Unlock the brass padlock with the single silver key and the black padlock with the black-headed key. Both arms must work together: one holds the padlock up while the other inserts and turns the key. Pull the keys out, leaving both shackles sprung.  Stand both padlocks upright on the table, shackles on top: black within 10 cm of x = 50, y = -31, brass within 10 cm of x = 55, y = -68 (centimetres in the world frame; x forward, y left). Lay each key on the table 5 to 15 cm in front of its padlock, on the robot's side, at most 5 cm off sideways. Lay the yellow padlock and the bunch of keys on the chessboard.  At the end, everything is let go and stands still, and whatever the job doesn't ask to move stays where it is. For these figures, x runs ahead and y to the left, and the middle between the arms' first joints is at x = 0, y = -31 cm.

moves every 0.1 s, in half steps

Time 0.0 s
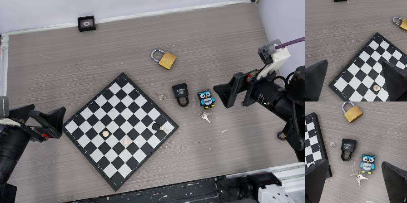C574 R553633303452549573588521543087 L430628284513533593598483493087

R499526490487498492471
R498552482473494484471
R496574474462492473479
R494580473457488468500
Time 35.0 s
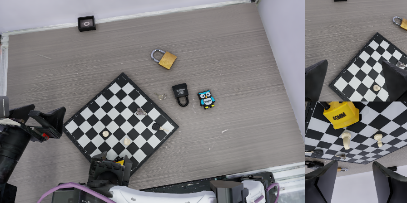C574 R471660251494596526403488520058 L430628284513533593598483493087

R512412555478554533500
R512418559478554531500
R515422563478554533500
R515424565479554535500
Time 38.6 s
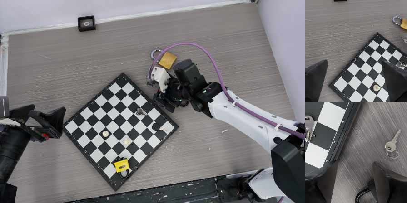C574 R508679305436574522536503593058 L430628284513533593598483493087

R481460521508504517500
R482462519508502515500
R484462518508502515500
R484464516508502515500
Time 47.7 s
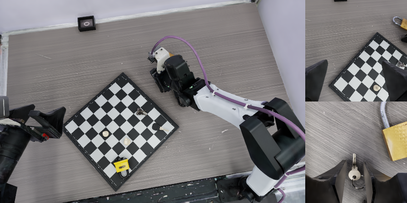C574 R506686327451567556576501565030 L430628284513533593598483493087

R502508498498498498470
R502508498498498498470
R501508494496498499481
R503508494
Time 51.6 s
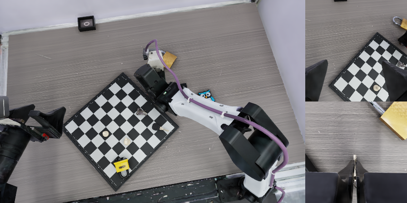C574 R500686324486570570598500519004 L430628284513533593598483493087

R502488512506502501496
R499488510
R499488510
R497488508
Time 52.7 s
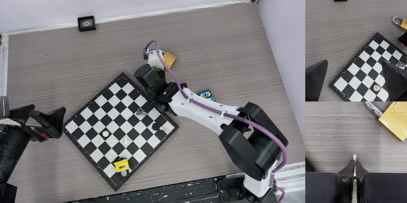C574 R501686325487569572598500518004 L430628284513533593598483493087

R496492503
R498492500
R498494500
R498494500
R500494500
R498496500
R498494500
R498496500
R500496500
R500496500
R500496500
R498496498
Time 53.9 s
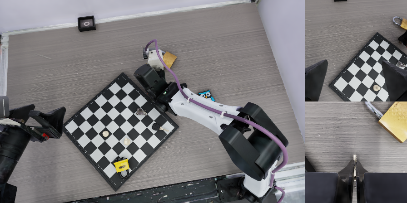C574 R500686325487568572598500518004 L430628284513533593598483493087

R498496498500500500531
R498496500500500500531
R500496500500500500526
R500496500
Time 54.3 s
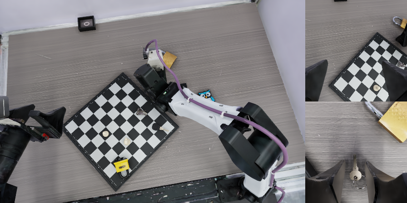C574 R500686325487568572598500518034 L430628284513533593598483493087

R500496500
hold
R500496500
hold
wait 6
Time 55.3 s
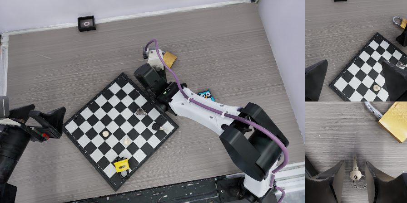C574 R500685325487568572598500518034 L430628284513533593598483493087

hold
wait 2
R503482508
R508462513
R512450525496488499500
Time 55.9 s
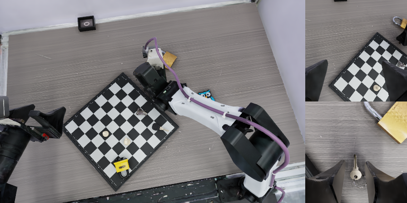C574 R500683326487568572598500518034 L430628284513533593598483493087

R517448534493476495500
R521462537489462491500
R523480531484452486500
R519496522480446485540
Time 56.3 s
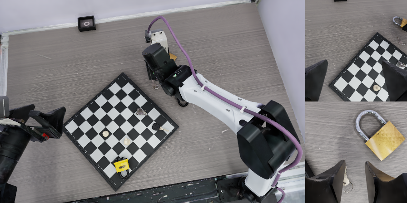C574 R504673334479570569595499530039 L430628284513533593598483493087

R512502514477442483540
R508508515477440483540
R510522515475438483515
R514544512473438480510
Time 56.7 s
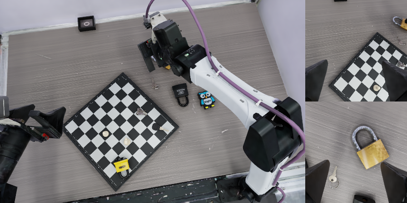C574 R506664341467573560585496552085 L430628284513533593598483493087

R518560510471438478500
R517564506469442478500
R512560500471446482500
R509554495474454485500
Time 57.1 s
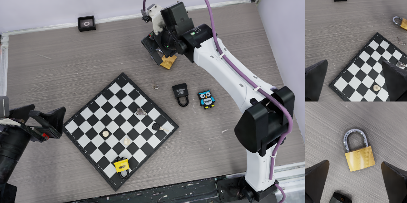C574 R509664347461579547571493570086 L430628284513533593598483493087

R506556483476464489500
R506558483476470489500
R504558485477472491500
R505556493479474491500
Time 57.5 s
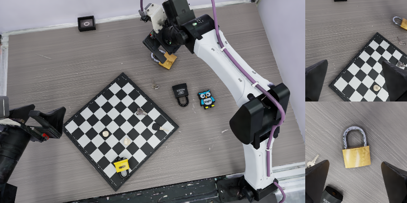C574 R509664348459582539561493579086 L430628284513533593598483493087

R510556497479474493500
R511556494479474491500
R507556489479480495500
R504558483479486495500
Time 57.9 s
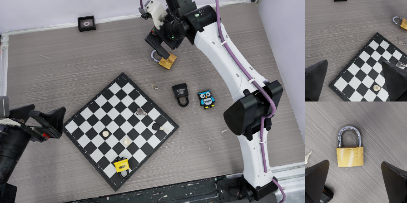C574 R511663351458584535555493583086 L430628284513533593598483493087

R501560476479490497500
R497556480482492499500
R494554485484494500500
R494554489486494500500
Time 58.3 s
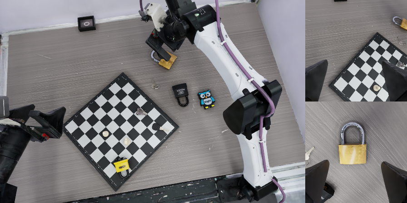C574 R511665349458585530552496585086 L430628284513533593598483493087

R495548491488496500500
R497534492492498499500
R499512496
hold
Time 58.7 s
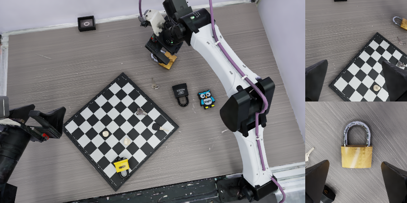C574 R511671348458587525551500586086 L430628284513533593598483493087

R502496500
R502496500
R502496500
R502496500
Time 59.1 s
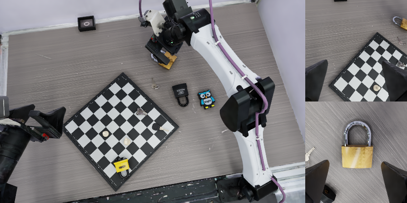C574 R511672348458587525551500586086 L430628284513533593598483493087

R500494502
R500490502
R499488506
R499488504
R499512506500500500500
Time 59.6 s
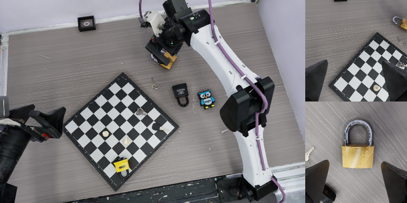C574 R511672348458587524551500586086 L430628284513533593598483493087

R501532508498500498500
R501548508495502497500
R501556508493500495500
R503566504491500495500
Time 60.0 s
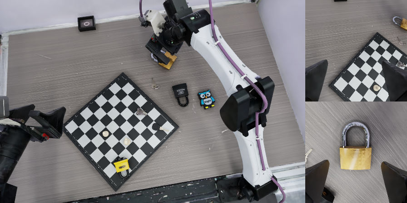C574 R511673349458587525551500586086 L430628284513533593598483493087

R502574502491500495500
R502564502493500495500
R500556502494500497500
R500552502494500497500
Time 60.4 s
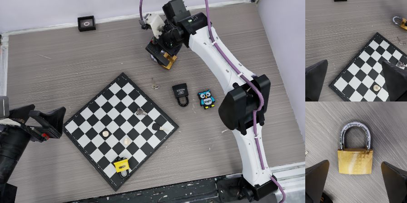C574 R511677349458588524551500586086 L430628284513533593598483493087

R502558500494500497500
R502560498493500495500
R503560495493500495500
R502552498494500497500
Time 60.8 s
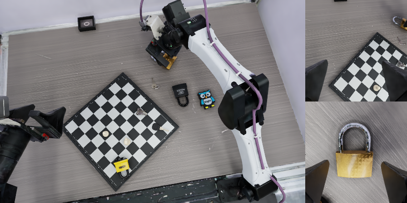C574 R511680349458588524551501586086 L430628284513533593598483493087

R502548498494500497500
R501542496494500497500
R501542496494500497500
R503542494493500495500
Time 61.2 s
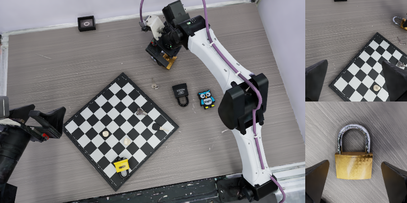C574 R511681350458587525551500586086 L430628284513533593598483493087

R503542494493500495500
R503538494493500495500
R503530494494500497500
R501514496
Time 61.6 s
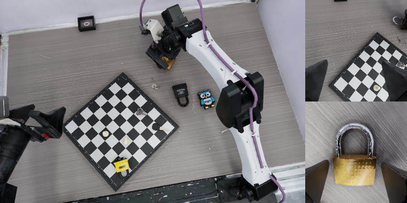C574 R511686349460589522551502586086 L430628284513533593598483493087

hold
R500492500
R500492500
R500492500
R500492500
R500492500
R500492500
R500492500
R500492500
R500492500
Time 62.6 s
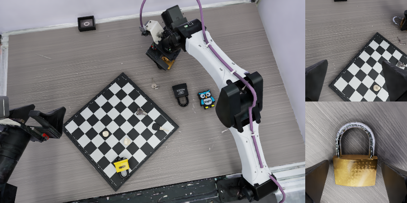C574 R511687349460589521551503586086 L430628284513533593598483493087

R498492502
R498492502502500500460
R498492502502500500460
R499492504502500500460
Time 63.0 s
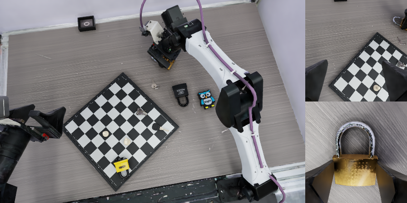C574 R512687348460589521551503586066 L430628284513533593598483493087

R499492504502500502460
R497492505504500501460
R497492506504500501460
R497492506
R497492506
R497492506
R497492506
R497494506
R497494506
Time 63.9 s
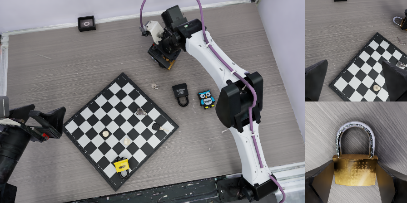C574 R512687348461590521551503586066 L430628284513533593598483493087

R497494506
R499494504
R498494502
R498496500
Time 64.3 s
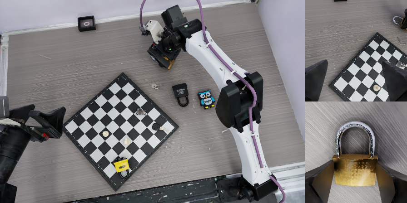C574 R511687349460589521551502586066 L430628284513533593598483493087

R498496500
R500496500
R500496500
R500496500
R500496498
R500496498
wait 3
R504488497492512503490
R506478497484526504490
R507474495477538507490
R511476494473548508490
R520508485464554505490
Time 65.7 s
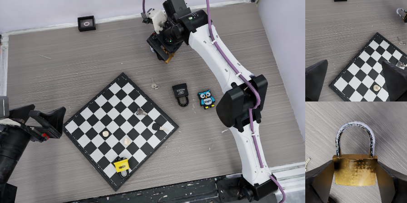C574 R511675351458587527563506578066 L430628284513533593598483493087

R526540470454556502490
R528554466450556501490
R526554466450556501490
R526548468452558503490
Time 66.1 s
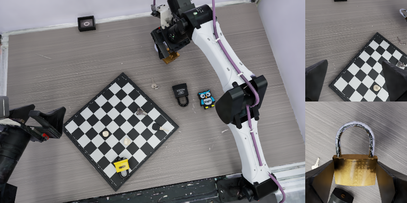C574 R514675349461589523579519559066 L430628284513533593598483493087

R526540470454558502490
R526538470456558502490
R524536472458558502490
R522540473458558502490
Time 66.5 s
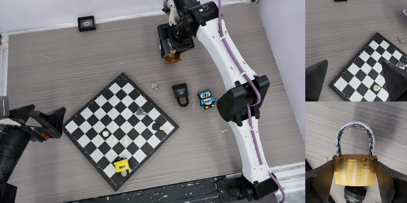C574 R517675348464591520590528534066 L430628284513533593598483493087

R524542470456558502490
R524542470456558502490
R526542470456560502490
R526542468456560502490
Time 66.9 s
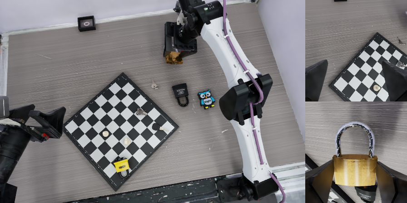C574 R520677346467593516594533506066 L430628284513533593598483493087

R524536466456560502490
R520518471462558503490
R517502477468558502490
R519498475468560502490
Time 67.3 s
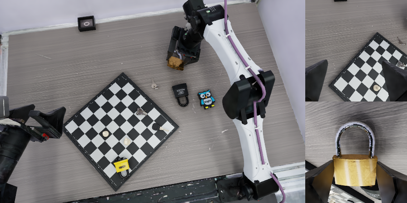C574 R523681343470595509592531477066 L430628284513533593598483493087

R517494477470560504490
R519494479470560502490
R520496481470560502490
R518500483470560502490
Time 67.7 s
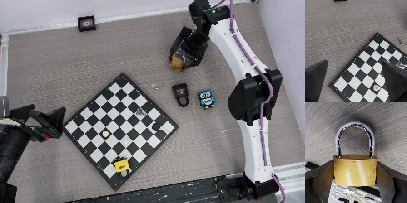C574 R526681342471596507583528451066 L430628284513533593598483493087

R519506479468562500490
R517508477468562500490
R517510477468562500490
R519516477468562500490
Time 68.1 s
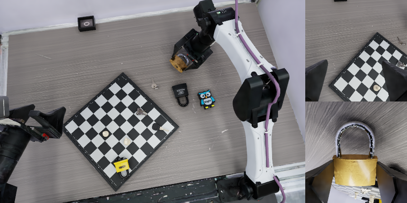C574 R528681341472596505567523429066 L430628284513533593598483493087

R519520475465562499490
R519526475463562497490
R518530473463562497490
R518536471461560495490
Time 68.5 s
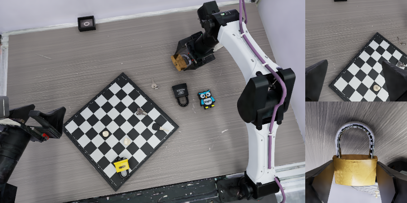C574 R529680341472596505545517413066 L430628284513533593598483493087

R520542467459560496490
R518542469463546495490
R517548465465538495490
R519552463467530495490
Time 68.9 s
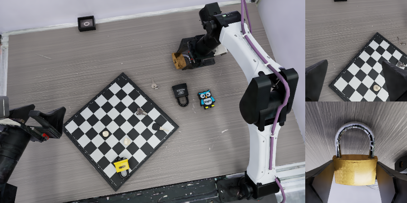C574 R529680342472596505528513405066 L430628284513533593598483493087

R519558461467528495490
R519558459469522492490
R519558459469516492490
R520558457469512492490
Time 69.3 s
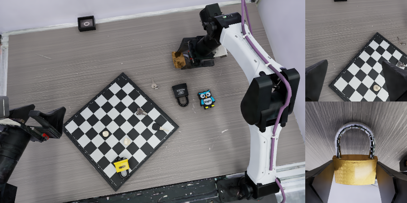C574 R529681342472596505521512403066 L430628284513533593598483493087

R520556455471510492490
R520556455471508492490
R520556455471508492490
R520554457473506492490
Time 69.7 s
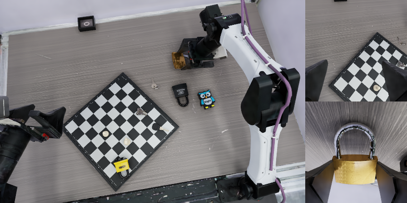C574 R529682342472596504518510402066 L430628284513533593598483493087

R517548461475504491490
R514542468479502493490
R512542468479500493490
R512540470481500495490
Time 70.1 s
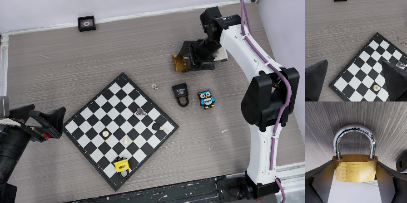C574 R530684339473596499517504402066 L430628284513533593598483493087

R509534477485500494490
R505516489494500497490
hold
R499496506
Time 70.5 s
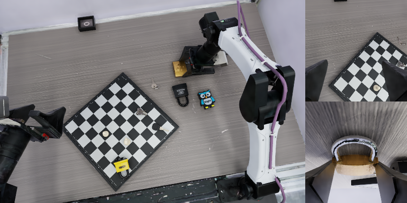C574 R531687336474596493516497401066 L430628284513533593598483493087

R499498506
R499496506
R499496506
R499498506
R501498506
R501498506
R501498506
R501498506
R501498506 L524492515496496501471
R503498506 L548484528490490501471
R501498506 L568476539486486502479
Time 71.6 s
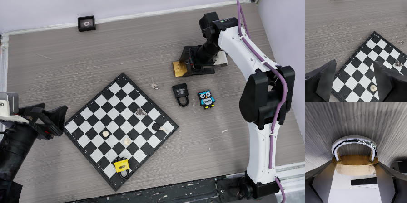C574 R531687336474596493516497401066 L436628286515536592598484491059

R501498506 L565478545486478500500
R501498506 L553490547486468500500
R503498506 L549504546484466500500
R503498506 L527506533488470500500
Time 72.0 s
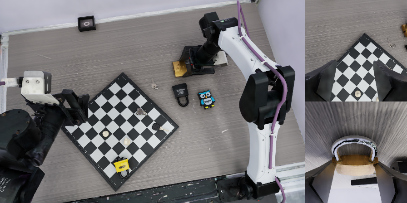C574 R531687336474596493516497401066 L450627293510543590599485496058

R503498504 L527504535490470501500
L533502536490470501500
L553502545488470502500
L543506534490478499500
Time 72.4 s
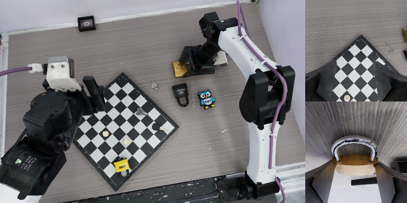C574 R531688336474596493516497401066 L459629299502548587599487505058

L534514530490474499500
L534516530490472499500
L552514541490472501500
L547514530492480501500
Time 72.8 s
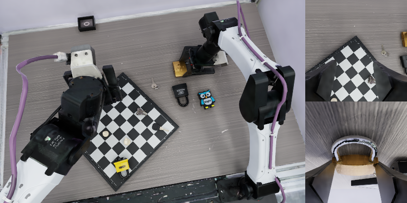C574 R531688337474596493516498401066 L468632305495553585598488513058

L540524527488478502500
L534526526488474502500
L548522538488474502500
L538524527490478503500
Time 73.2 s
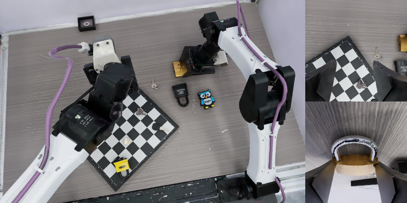C574 R532688337475597494516498401066 L477636311490557581597489520058

L537538519486480504500
L533540520486476504500
L545540530486474504500
L535536521491480505500
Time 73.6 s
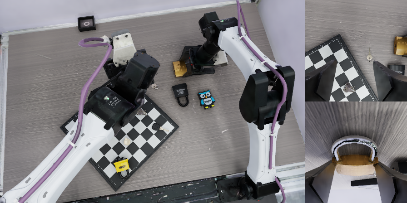C574 R532688337475597494516498401066 L486642316484562577596490527058

L530550514487480506500
L524554511485478508500
L534552524487476506500
L524546515489480508500
